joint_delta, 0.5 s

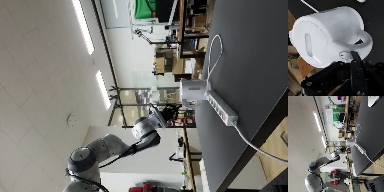R joints 16 30 4 -104 -48 149 7, 704 204 186, 47 -22 -86, -65 57 -50, 0. Camera -25 -579 300, 73 68 11, 7 9 -99

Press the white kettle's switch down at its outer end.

R502501495498499515503501
